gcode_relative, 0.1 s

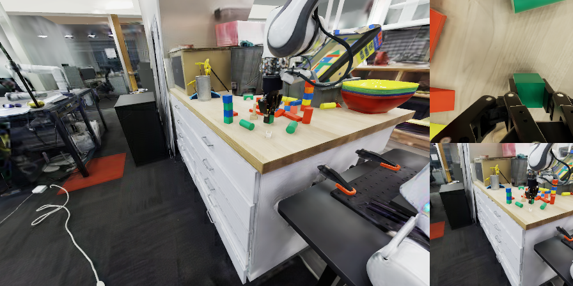R 457 94 24, 0 0 -100, -29 96 0, 30. Camera -9 534 249, 81 -34 -47, -41 -91 -6

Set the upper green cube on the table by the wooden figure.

G91 G1 X0.0 Y0.0 Z0.0 A0.0 B0.0 C0.0 S19.3
